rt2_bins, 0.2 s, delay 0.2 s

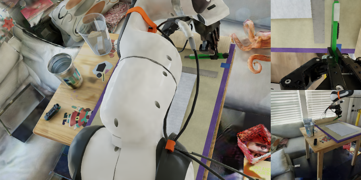R 679 -219 79, -16 -20 -97, 95 -29 -10, 7. Camera 151 -179 724, 51 26 -82, 13 -97 -22

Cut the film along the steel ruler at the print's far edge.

0 133 146 124 137 121 120 254
